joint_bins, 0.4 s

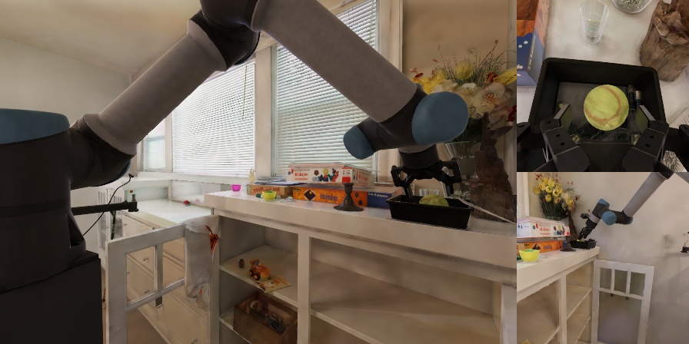R joints -240 -43 80 -159 -73 -39, 596 -618 72, 51 -30 -81, -32 -94 14, 74. Camera -119 -448 148, 90 44 -3, 44 -90 -1

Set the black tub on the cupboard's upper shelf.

131 116 185 46 139 131 105
